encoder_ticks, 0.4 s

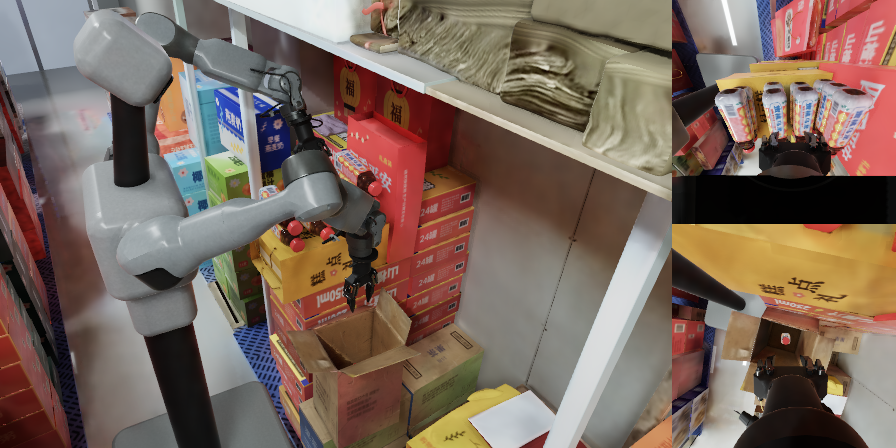R joints 59 64 -116 92 50 -20 -50, 492 -160 477, 0 0 -100, 96 29 0, 62. L joints 87 65 -52 -97 93 -11 -51, 495 105 741, 16 -40 -90, 99 8 14, 63. Camera -7 -1054 1428, 36 75 -55, 90 -43 0
2716,2778,723,3095,2613,1816,1482,62,3035,2786,1460,944,3105,1922,1468,63

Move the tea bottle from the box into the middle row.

2716,2778,723,3095,2613,1816,1482,62,2999,2772,1466,892,3098,1909,1476,63
